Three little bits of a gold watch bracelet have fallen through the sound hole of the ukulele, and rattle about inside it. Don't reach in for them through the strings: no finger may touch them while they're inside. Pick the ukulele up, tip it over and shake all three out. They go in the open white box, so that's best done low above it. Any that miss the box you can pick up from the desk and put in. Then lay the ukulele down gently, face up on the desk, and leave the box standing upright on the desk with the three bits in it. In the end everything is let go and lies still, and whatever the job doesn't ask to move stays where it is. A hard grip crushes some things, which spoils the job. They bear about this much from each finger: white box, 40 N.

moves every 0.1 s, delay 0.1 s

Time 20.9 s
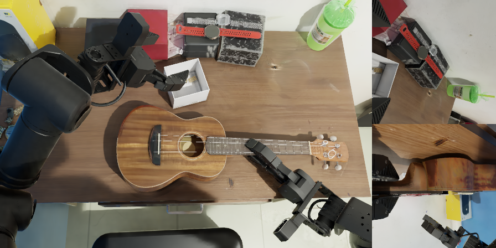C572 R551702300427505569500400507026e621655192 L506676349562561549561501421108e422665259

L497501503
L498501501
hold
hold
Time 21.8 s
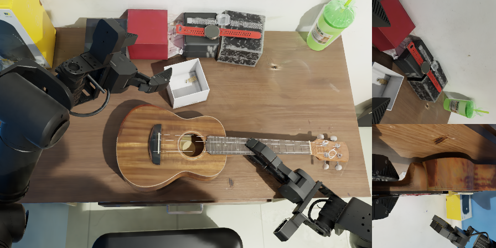C572 R551700301428505569500400507026e621654191 L492672347555556562573504432108e418670250

R506472502499499503490 L437486482509479495500
R515469506497498506490 L439488481509479495500e495521443
R523470510494497508490 L438489481509479495500e495517441
R527481513494497508490 L435491481508479495500
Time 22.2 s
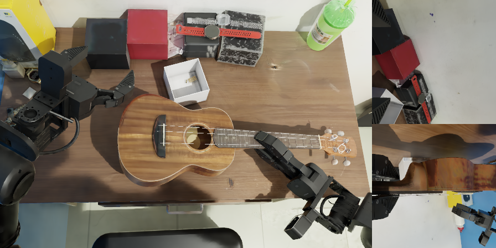C572 R553690302427502568507401510026e624650192 L470666341540544580589505454108e416680231

R527491513494497508490 L436492480508479495500
R520497510495497506490 L444495483507482496500
R514499508497498503490 L454498485506485497500
R506500503 L468499489504489498500
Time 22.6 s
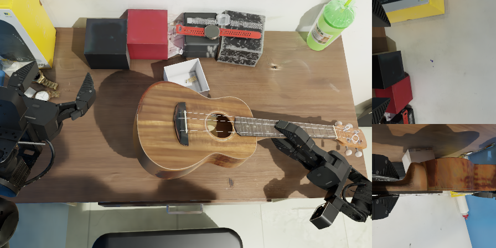C572 R564684307424498565519404519026e629645201 L444661334515530594599502483108e419685207

R502500501 L479501492502493499500e498497479
L489500496501497500500e494497489
L495502498
L498501499
